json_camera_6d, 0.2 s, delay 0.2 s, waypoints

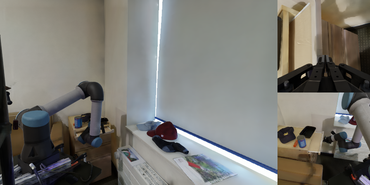R -409 434 1372, -8 58 81, 34 78 -52, 1. Camera 554, 2 -99 -12
{"arm": {"position": [-0.409, 0.434, 1.372], "rotation": [0.935, -0.236, 0.265, 0.345, 0.780, -0.522], "gripper": 0.001}}

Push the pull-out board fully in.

{"arm": {"position": [-0.454, 0.425, 1.436], "rotation": [0.956, -0.264, 0.126, 0.292, 0.874, -0.389], "gripper": 0.000}}
